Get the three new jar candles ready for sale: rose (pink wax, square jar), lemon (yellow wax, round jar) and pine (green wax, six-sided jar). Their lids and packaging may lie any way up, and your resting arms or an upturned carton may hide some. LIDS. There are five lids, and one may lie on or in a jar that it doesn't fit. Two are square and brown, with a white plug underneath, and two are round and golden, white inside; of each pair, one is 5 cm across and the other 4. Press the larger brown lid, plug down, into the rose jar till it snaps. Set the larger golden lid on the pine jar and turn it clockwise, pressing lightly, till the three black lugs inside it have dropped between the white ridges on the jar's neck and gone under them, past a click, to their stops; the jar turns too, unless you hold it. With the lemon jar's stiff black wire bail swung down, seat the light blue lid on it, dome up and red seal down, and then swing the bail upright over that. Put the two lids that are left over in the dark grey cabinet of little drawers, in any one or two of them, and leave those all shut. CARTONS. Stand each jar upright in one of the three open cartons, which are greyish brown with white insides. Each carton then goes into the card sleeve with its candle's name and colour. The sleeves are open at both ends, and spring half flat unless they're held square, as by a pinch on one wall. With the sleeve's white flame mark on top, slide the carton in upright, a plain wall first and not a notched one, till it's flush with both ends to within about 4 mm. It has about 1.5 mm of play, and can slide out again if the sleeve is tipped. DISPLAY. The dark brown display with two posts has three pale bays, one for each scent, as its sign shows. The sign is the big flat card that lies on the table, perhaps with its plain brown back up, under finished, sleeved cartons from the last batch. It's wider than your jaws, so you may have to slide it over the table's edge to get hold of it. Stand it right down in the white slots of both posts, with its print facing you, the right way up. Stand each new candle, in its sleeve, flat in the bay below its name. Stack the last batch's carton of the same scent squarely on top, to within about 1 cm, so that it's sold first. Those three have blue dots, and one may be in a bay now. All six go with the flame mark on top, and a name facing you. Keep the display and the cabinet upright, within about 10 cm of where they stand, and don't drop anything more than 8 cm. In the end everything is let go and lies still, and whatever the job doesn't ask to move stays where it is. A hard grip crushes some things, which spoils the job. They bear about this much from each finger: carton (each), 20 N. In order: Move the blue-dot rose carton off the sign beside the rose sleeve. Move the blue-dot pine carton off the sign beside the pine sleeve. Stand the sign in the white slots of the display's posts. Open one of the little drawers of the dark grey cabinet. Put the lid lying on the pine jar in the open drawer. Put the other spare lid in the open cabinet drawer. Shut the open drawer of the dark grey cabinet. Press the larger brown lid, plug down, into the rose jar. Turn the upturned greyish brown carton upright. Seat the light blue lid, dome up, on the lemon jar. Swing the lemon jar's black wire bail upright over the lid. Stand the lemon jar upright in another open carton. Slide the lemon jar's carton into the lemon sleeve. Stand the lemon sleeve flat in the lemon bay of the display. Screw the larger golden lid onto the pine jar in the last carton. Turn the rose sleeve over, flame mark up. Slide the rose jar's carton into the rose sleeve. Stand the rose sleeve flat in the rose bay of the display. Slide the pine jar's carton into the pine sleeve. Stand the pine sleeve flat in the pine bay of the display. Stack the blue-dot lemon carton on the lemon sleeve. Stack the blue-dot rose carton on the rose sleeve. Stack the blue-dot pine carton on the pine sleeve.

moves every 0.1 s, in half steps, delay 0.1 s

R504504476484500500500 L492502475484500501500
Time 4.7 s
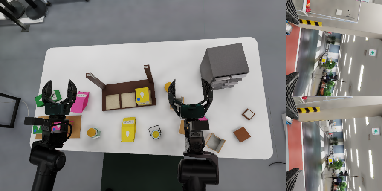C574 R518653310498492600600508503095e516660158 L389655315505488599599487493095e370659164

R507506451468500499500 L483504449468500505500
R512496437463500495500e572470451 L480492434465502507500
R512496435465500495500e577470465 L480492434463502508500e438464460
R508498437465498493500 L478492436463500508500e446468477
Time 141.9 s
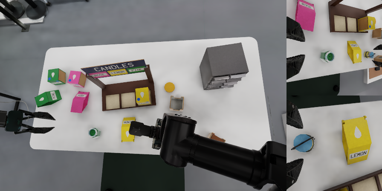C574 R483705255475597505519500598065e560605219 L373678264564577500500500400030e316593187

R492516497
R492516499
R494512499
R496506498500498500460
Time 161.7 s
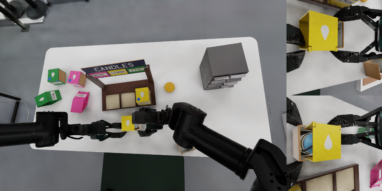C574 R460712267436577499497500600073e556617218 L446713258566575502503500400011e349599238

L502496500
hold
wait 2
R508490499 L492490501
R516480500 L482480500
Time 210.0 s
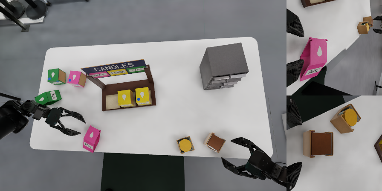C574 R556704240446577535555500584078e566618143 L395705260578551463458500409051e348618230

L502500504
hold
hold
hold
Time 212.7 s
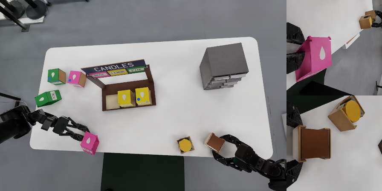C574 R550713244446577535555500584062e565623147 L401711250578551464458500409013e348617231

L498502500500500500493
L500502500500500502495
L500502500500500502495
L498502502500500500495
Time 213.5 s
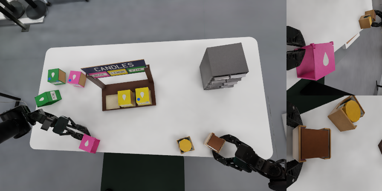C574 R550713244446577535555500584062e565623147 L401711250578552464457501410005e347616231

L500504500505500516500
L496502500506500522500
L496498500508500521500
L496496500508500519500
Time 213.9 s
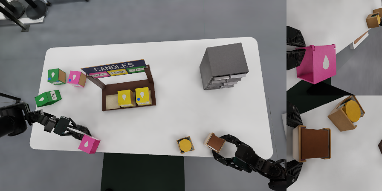C574 R550713244446577535555500584062e565623147 L401712250572561466458500409004e347607234

L498496498508500517500
L500496498510502517500
L500496498508502519500
L500494498503502512500
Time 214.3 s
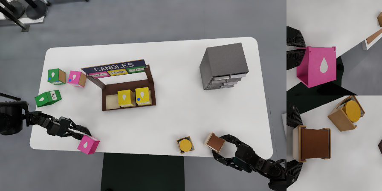C574 R550713244446577535555500584062e565623147 L401713251563572471458500409003e346595237

L500494496e494488497
L500498496e491500493
L504498498
L504498498
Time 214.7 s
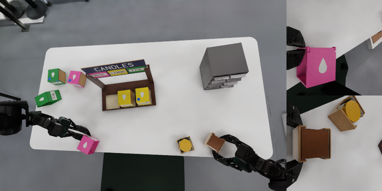C574 R550713244446577535555500584062e565623147 L400712251560575472458500409003e346591237

L502498498
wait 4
R500486500 L527498510502492500500
R500470500 L554498517502486502500
R491440507500496500500 L568494522500484500500
R483422510500492500500 L570496522500484500500
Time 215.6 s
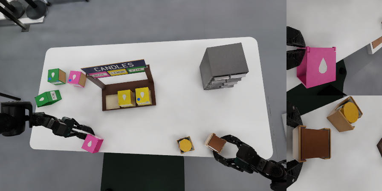C574 R550710244446577535555501583062e566621146 L407712253561575476464500407003e347589238

R460404520502482498500 L566500522500484502500
R440396526502474496500 L568498520500484500500
R423406531502470496500e536448541 L568496522502484500500
R418424530502470498500e537448553 L568498520500484500500
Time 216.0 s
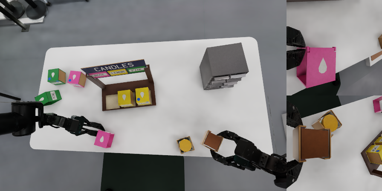C574 R541692247443578527544501590062e569614148 L420712257564576484477499403003e352588241

R408458523500472498500 L570498520500486500500
R400478523500476498500 L568500520500484498500
R387502521500476500500 L568500518500484498500e519510510
R381516521500476500500e528414628 L564502516500486498500
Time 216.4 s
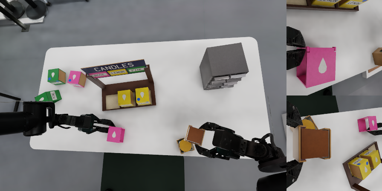C574 R523685252440578518529500596062e575604162 L433712262565575492489499401003e358588244

R381532515500478500500e514370675 L560500514500488498500
R386542509498478498500 L549502511500488498500
R393558496496478496500 L529502505500494500500
R393564494496478498500e444484650 L510502499
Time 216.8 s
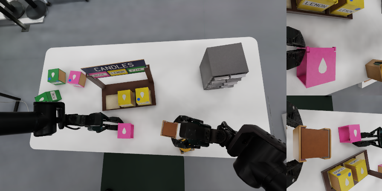C574 R499690258437577512517498599062e576586193 L443713265567575498498499400003e361590246

R393570492496482500500e441526620
R391574494498486502500
R407568491498488502500
R425560489498490502500
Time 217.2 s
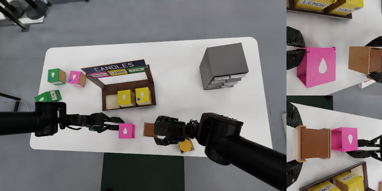C574 R480703258437577505506499600062e564587217 L444713265566575498498499400003e362590246

R451542495
R466528497
R480514500
R484508500
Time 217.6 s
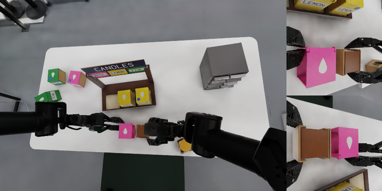C574 R471712257436577502503500600062e557593225 L444713265566575498498499400003e362590246

R490502501
R492498501
R492496501
R494496501
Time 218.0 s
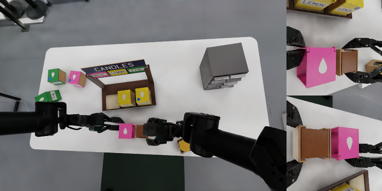C574 R471712257436577502503500600062e556594226 L444713265566575498498499400003e362590246

R494498501
R494498501
R494498501
hold
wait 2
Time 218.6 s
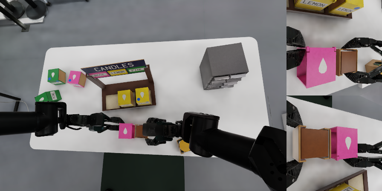C574 R470712257436577502503500600062e556594226 L444713265566575498498499400003e362590246

hold
R498498500499500494500
R498498498499498488500
R494496499501498488500
R492498499501498490500
R490498497
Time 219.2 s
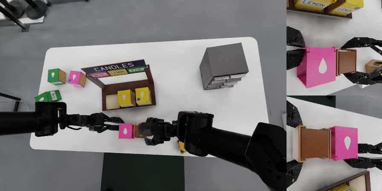C574 R469712257441581502503500600062e554592228 L444713265566575498498499400003e362590246

R486498501
R492496501
R496494500
R496498500500500504500
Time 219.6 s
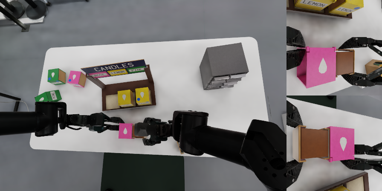C574 R467711257442582501502500600062e553591230 L444713265566575498498499400003e362590246

R492502501501500510500
R492504501499500514500
R492506501499502512500
R496506500501502506500
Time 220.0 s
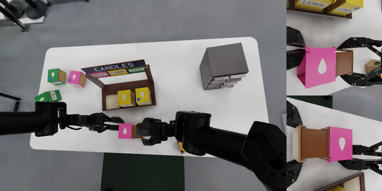C574 R465712257437578501502500600062e553593229 L444713265566575498498499400003e362590246

hold
hold
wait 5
R492500501
R480500502
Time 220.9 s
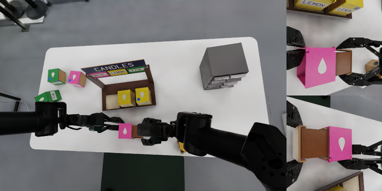C574 R465712257436577502503500600062e553595228 L444713265566575498498499400003e362590246

R474500500
R476500500
R480500500
R482500498
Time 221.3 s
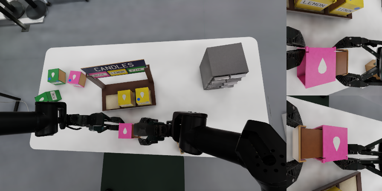C574 R461712257436577502503500600062e551595230 L444713265566575498498499400003e362590246

R484500498
R482500500
R484500500
R490500499
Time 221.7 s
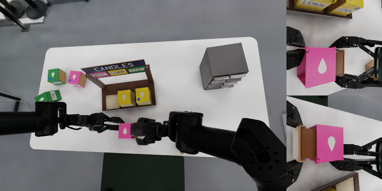C574 R458712257436577502503500600062e550596231 L444713265566575498498499400003e362590246

hold
hold
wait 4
R500500500500500500515 L500500500500500500514
R500500500500500500515 L500500500500500500510
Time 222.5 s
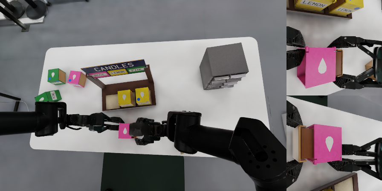C574 R457712257436577502503500600063e549596232 L444713265566575498498499400004e362590246

R502500498498500500512 L500500500500500500507
R502502498498500500505
hold
hold
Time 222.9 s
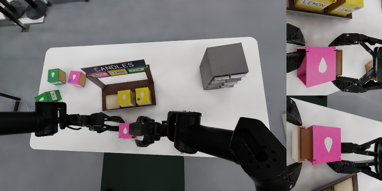C574 R457712257436577502503500600076e550596232 L444713265566575498498499400012e362590246

hold
R508490499 L492490501
R516480499 L482480500
R530466501 L470468503
R538460500 L462460504
R552458501502500500500 L464450501496490504540
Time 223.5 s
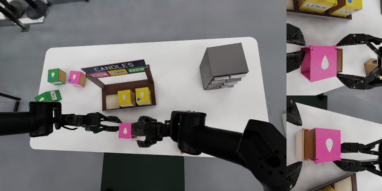C574 R461708257435576501502501600076e553592229 L440709265566575498498499400012e358586244

R562458498502498500500 L468444499493478509540
R588458494500496500500 L485442491487460515540
R604458490500492500500 L497446486484446522540
R616464491502494498500e567492403 L518458476486442517540
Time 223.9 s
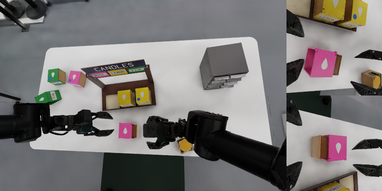C574 R475700255436577498497501600076e562587219 L434699264559581506522492403054e354575241

R614466491502494498500e561504398 L530470479491442515535
R614472491502492500500 L534486475491440513522
R614476495502488502500 L540488476493440511510e522526518
R620492493500486500500 L544496474493438511500e528546523
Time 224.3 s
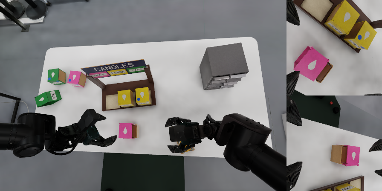C574 R497693251437577492488500599076e573586202 L438695262541588524565491424094e357571242

R620502493502486500500 L548498471493438511500
R615514489502484498500 L549500469493438509500
R609524486500482498500 L549500469493438509500
R573540485498482498500 L545502470493444507500
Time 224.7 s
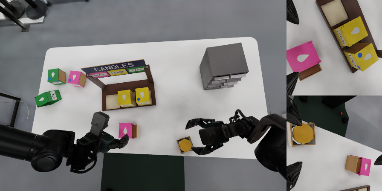C574 R520693248438577485475499597076e575589198 L444694259518592536593496464095e366581247

R541552486498482498500e480536544 L544502474494452505500
R509548487498486500500e481536536 L530504481498464504500
R495542490498492500500 L525502484500476502500
R493524495 L513502489500490500500
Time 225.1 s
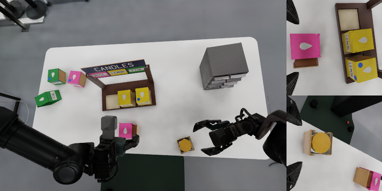C574 R526702246440577478465500594076e572594204 L451695255502593537600500495095e378592251

R498508498 L506502495
hold
hold
hold
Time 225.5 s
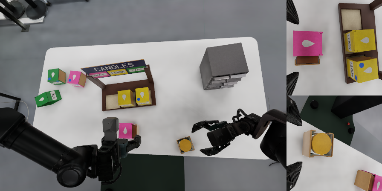C574 R526704246440577477464500593076e570595206 L452695254501593537600500497095e381594251

L501518510
L500534518500498500500
L498542520
L500538516
L499524508
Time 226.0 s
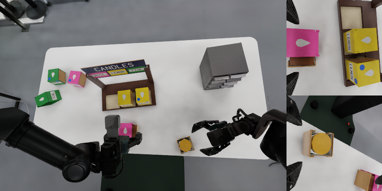C574 R526704246440577477464500593076e570595206 L452701257501593537600499498095e381597251

L499518506e495526494
L501520508e493528495
L499520508
L500512504
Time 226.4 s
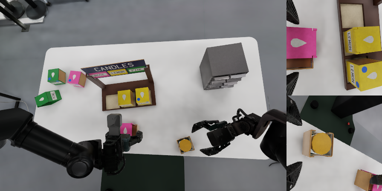C574 R526704246440577477464500593076e570595206 L452705259501593537600500498095e381601250

L502502502500498500494
L502496498500498500494
L502492498500500500494
L502492496500502500489e492508497
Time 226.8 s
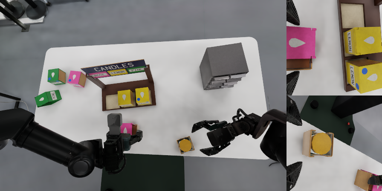C574 R526704246440577477464500593076e570595206 L452706259501593537600499499091e381602250

L500492500500500500489e490510497
L500494496498498500489
L500494496500500500489
L502496496500502500489
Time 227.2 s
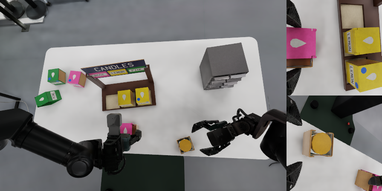C574 R526704246440577477464500593076e570595206 L452704258501593537600500499081e379602249

L502496498500500500489
L500496498500500500489
L502494498500500500489
L502494498500500500489
